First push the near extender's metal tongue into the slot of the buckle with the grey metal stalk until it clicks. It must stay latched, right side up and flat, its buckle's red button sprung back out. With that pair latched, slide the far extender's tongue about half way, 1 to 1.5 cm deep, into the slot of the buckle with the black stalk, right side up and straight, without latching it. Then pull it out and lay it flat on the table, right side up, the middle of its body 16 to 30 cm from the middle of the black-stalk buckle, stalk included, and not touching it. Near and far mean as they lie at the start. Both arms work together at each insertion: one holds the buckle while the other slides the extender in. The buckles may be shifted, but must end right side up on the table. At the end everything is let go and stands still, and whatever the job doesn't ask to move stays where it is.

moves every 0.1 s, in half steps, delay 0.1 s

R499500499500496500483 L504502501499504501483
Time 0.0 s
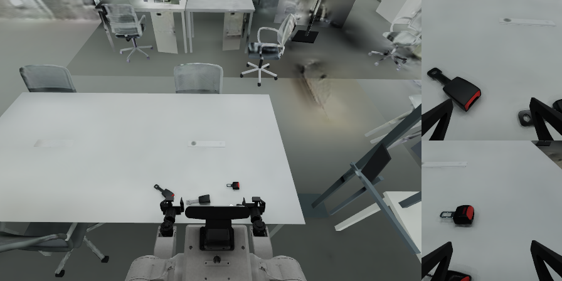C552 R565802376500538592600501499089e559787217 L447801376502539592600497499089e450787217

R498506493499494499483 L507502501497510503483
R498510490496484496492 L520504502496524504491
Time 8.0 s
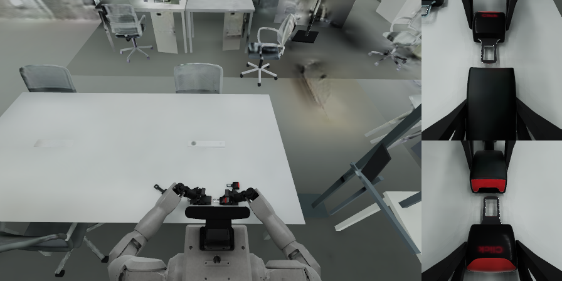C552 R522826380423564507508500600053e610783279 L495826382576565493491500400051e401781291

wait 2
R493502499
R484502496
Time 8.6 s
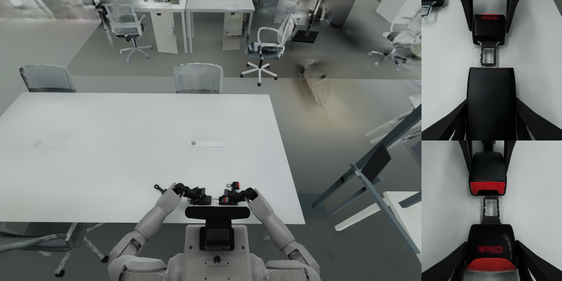C552 R521826381424564507509499600053e609784279 L495826382576565493491500400051e401781291

R473502499
R475502501
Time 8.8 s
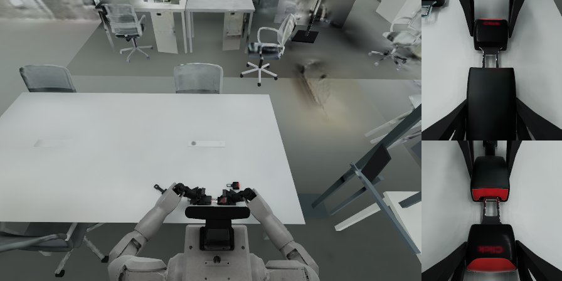C552 R518826380424564507509499600053e607785279 L495826382576565493491500400051e401781291

R477502501
R477502501
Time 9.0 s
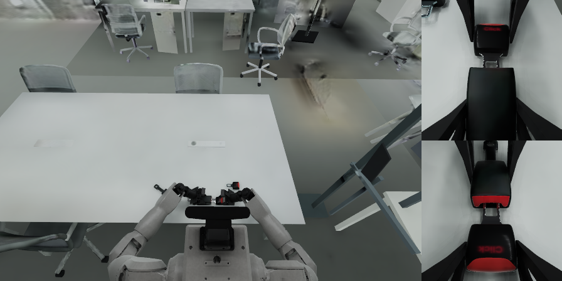C552 R516826381424564507509500600053e606785280 L495826382576565494492500400051e401781291

R475502501
R467502500
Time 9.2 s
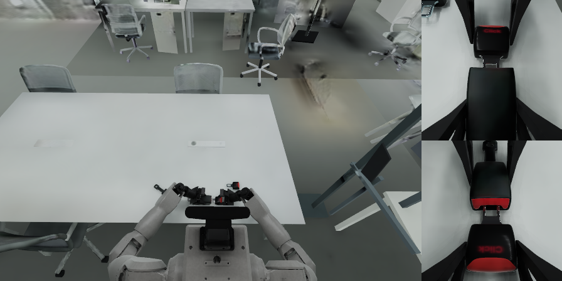C552 R515826381424565507509499600053e605786281 L495826383576565494492501400051e401781291

R474502498 L501500496
R476502497 L504500496
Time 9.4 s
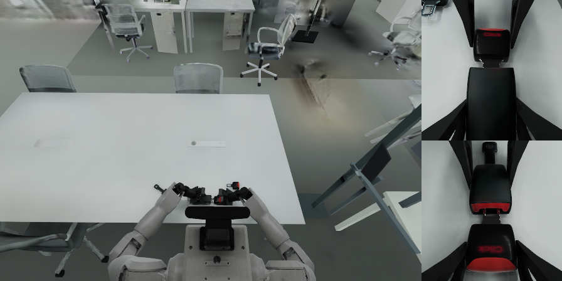C552 R513826382424565507509499600053e604786281 L495826383576565495493501400051e401781291

R476502497 L505500494
R474502495 L504500496
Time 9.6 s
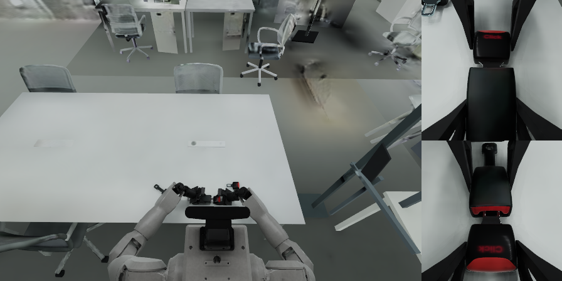C552 R512826382424565507509499600053e603786282 L495826383576565495493501400051e401781291

R474502495 L503502494
R476502497 L501502496
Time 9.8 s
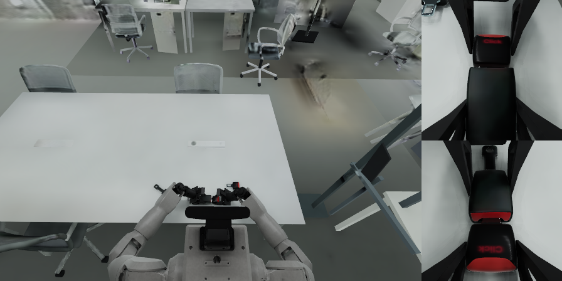C552 R510826382424565507509499600053e602787282 L494826383576565495492501400051e401781291

R472502495 L504502496
R472502495 L504502496
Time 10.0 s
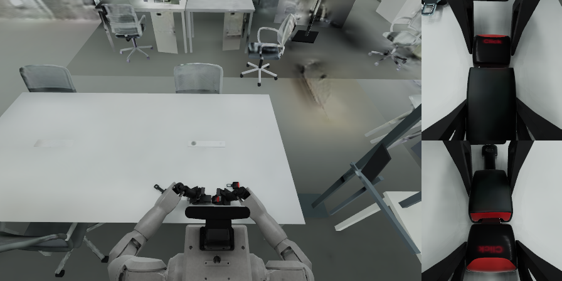C552 R510826382425565507509500600053e602787282 L494826384576565495493501400051e401781291

R476502494 L505502494
R480502492 L507502493
